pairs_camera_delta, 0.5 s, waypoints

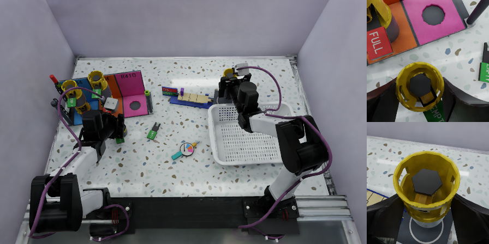R 186 -165 1026, -19 -76 62, 98 -17 10, 62. L -272 11 1012, 17 -45 88, 98 17 -10, 57. Camera 967, 0 -49 -87

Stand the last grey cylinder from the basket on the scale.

R: position x=+1 y=+23 z=+26 rotation rx=-1.4 ry=-0.4 rz=+0.2 grip=-17 | L: position x=+0 y=+3 z=-1 rotation rx=-0.5 ry=+0.0 rz=+0.0 grip=+19
